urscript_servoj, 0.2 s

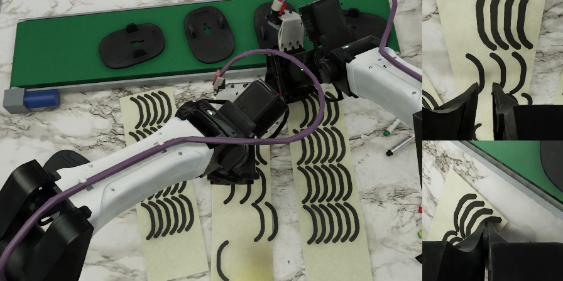R joints 25 132 94 -18 -34 10, 430 0 19, 20 71 -67, 48 -67 -57, 0. L joints -44 108 76 -44 -10 -45, 274 47 39, 29 -4 -96, 1 -100 4, 17. Camera 4 0 852, 38 10 -92, 4 -99 -9
servoj([0.4344, 2.2964, 1.6376, -0.3127, -0.5945, 0.1802]) # right
rq_move(255) # right
servoj([-0.7757, 1.8885, 1.3229, -0.7612, -0.1675, -0.7826]) # left
rq_move(204) # left

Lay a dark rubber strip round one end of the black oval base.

servoj([0.4342, 2.3125, 1.6292, -0.3109, -0.6198, 0.1640]) # right
servoj([-0.7868, 1.9039, 1.3078, -0.7408, -0.2026, -0.7964]) # left
rq_move(201) # left
